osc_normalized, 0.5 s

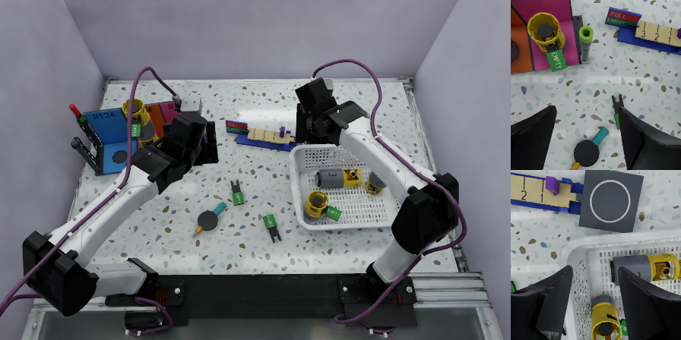R 374 -144 189, 61 -5 -79, -5 -100 2, 47. L 319 160 215, 78 -5 -62, 0 -100 8, 68. Camera -165 19 967, 49 -1 -87, -1 -100 0

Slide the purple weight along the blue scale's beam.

[0.264, 0.168, -0.222, 0.008, 0.049, -0.060, 0.15, -0.112, -0.191, -0.268, 0.024, 0.086, 0.052, -0.43]
